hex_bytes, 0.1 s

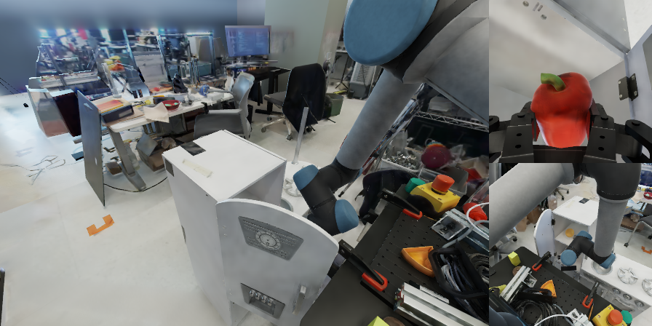R 80 612 391, -64 75 17, -18 7 -98, 34. Camera 783, 0 57 82, 100 0 0

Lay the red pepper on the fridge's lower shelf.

8268078D28487C47EDFF4
